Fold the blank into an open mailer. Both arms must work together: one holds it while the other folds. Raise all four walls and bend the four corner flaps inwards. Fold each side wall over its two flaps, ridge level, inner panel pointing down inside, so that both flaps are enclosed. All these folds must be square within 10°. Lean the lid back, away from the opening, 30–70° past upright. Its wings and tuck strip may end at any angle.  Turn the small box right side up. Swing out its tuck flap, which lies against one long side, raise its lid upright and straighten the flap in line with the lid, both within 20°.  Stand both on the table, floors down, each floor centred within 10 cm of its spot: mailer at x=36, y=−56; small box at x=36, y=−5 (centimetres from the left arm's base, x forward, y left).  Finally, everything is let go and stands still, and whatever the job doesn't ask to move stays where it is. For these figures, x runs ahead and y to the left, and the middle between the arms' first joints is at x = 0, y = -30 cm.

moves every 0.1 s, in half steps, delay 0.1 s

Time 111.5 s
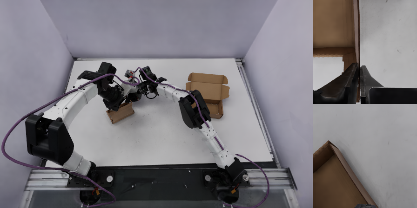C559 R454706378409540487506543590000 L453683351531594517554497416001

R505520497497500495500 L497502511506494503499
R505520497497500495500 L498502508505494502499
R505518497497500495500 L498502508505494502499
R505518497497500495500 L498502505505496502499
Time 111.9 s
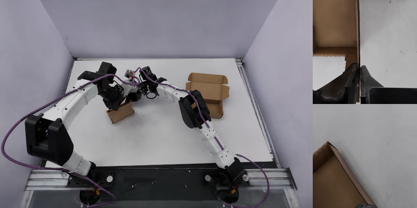C559 R454706378409540487506543590000 L453683352530594518555499417001

R505518497497500495500 L500500504
R504516495497500495500
R504516495497500495500
R505516497497500495500
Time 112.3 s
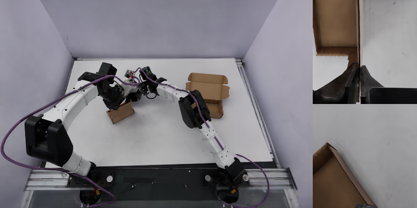C559 R454706378409540487506543590000 L452683353529594520556501417001

R505516497497500495500
R505516497497500495500
R504516495497500495500 L502500499499500498520
R505516497497500495500 L502500499499500498520
R505516497497500495500 L502500499499500498517
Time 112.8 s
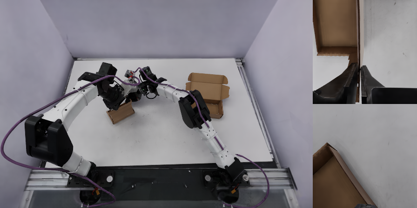C559 R454706378409540487506543590000 L452683353528594520557501418019

R505516497497500495500
R505516497497500495500
R505516497497500495500
R505516497497500495500
R505508497497500495500 L498482497
R505500497497500495500 L494464494
R505492497497500495500 L491446491
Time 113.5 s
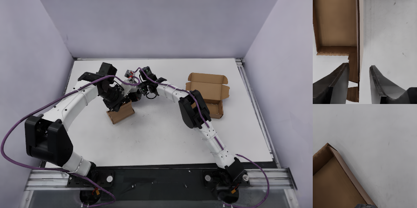C559 R454706378409540487506543590000 L452683352528594520557500418020

R505484497497500495500 L491432491
R515466498497500495500 L488436466513502507500
R526448502 L483448436521502513500
R526446502 L483466436519502514500
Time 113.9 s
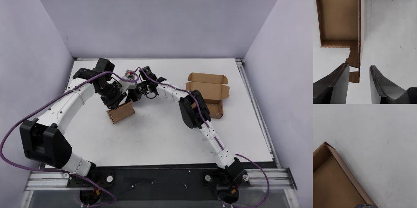C559 R455706378410541487507543590000 L451675349528593525557505418020

R549434498 L484474438521500518500
R571422492 L483482452520498519500
R587408484 L482494448517496523500
R563402490507498505500 L484494468514496517500
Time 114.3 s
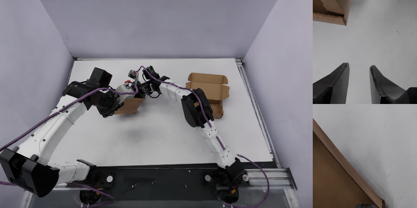C559 R464708376412546486512548587000 L450670338522591534553518417020

R553382489514494513500 L487492489511494512500
R547364485519492517500 L486500503503492510500
R553358475517492518500 L490510506498494508500
R531360482519490522500 L494510506497496506500
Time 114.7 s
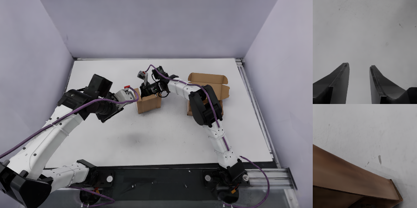C559 R475707375414550487516550585000 L449668336520590540554525419020

R512370489520490523500 L496510505497496506500
R513380490519490522500 L497510504497498504500
R523392483515490519500 L498506501
R524388482513490520500
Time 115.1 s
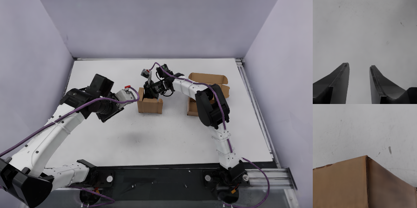C559 R480702372414550488516549586000 L448669336517591539554524420020

R523380487516490521500
R516380489517490523500
R510386485516488521500
R506394483513488520500
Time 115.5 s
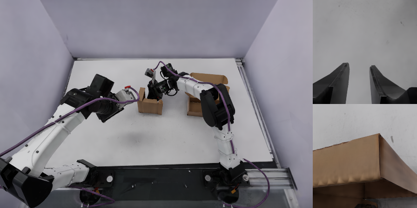C559 R485698372414549488516548586000 L448669336517591539554524420020

R506398485513490520500
R507398484513490520500
R508396486513492520500
R503396489514490522500
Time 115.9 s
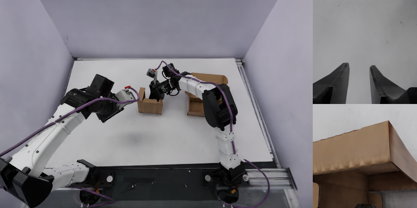C559 R487697370414550488516548586000 L448670336517591539554524420020

R497398490514490522500
R493404492514490522500
R491406491513490520500
R491408491513492520500
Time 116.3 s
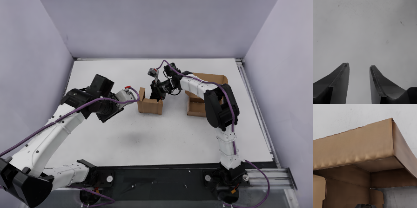C559 R488696370414549487515548586000 L448670336517591539554524420020

R491408491513492520500
R492410493513492520500
R494426497513494516500
R496454500509496511500
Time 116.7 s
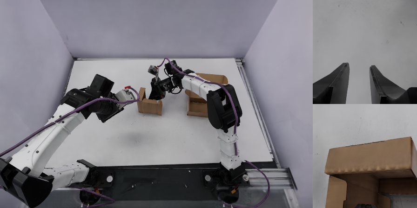C559 R487686369411544487509545589000 L448669336517591539554524420020

R497484504505498504500
R497504506
R498508505
R497508506
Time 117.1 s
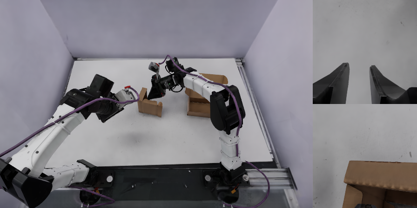C559 R487683369410542486507544589000 L448669336517590539554525420020

R497508506
R498508505
R498508505
R498508505
R498508505
R498508505
R500510504
R499508503
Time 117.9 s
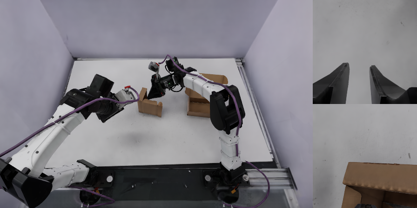C559 R487683369410542487507544590000 L448669336517590539554525420020

R501506502
hold
hold
hold
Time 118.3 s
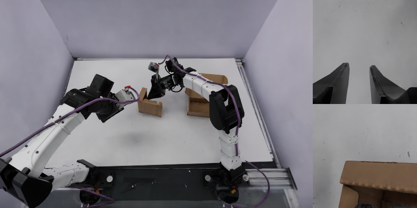C559 R487684369410542487507544590000 L448669336517590539554525420020

R514492508
R526484518
R549466518
R569456512
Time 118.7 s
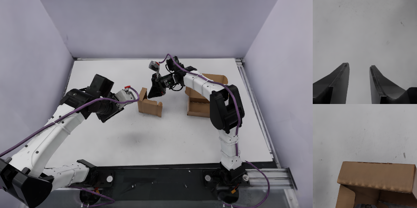C559 R489682373410542489508541591000 L448669336517590539554525420020

R574456498493498499500
R579456477494502497500
R579450461498506497500
R576444451503508496500
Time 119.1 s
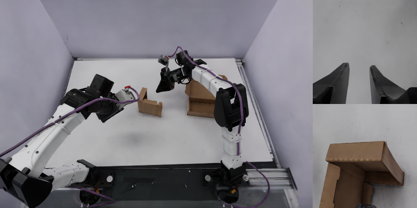C559 R501679377411545493514541590000 L448669336517590539554525420020

R582438445510514492500 L515502510497510502505
R585442451515518489500 L530502517492520502505
R585460455511522487500 L540504526490528503500
R588468460513524486500 L549500530489534501505
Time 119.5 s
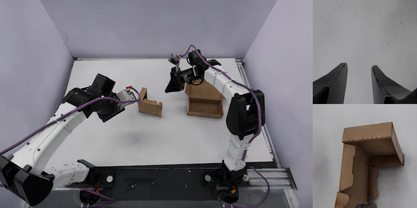C559 R511671371412547501520535591000 L450670338517591537551524417024

R587474463513524486500 L551498526489538501505
R583478465513524486500 L551496522488538500500
R584474467515524485500 L553498521487540501505
R586474466516524484500 L551502517484540500505
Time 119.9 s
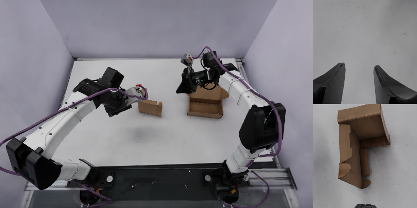C559 R525666368417553518535526590000 L457671344521593530536521409029

R583480463513524486500 L547502515485540502500
R585482459512524484500 L549502514482540501506
R586484457509526483500 L549502514482542501505
R583488456507524484500 L548502512482540501500
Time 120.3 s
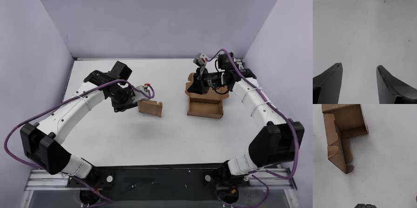C559 R538660365424555534548513587000 L464671349524595521519517403037

R585490455507524484500 L548506508480540502505
R587492454507524484500 L547506506480542502505
R582496454506524485500 L546504504480540502500
R554506461500516488500 L551506508479544503506
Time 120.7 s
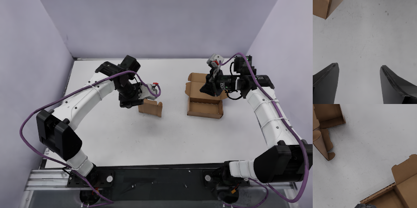C559 R549655362432556547558504581000 L471671353526596514504513401041

R526514469494508494500 L556508510477548504505
R507524476491502496500 L559512515476548506507
R500528479488500500500 L552520512478542510500
R500526479490500499500 L535522501478532510500
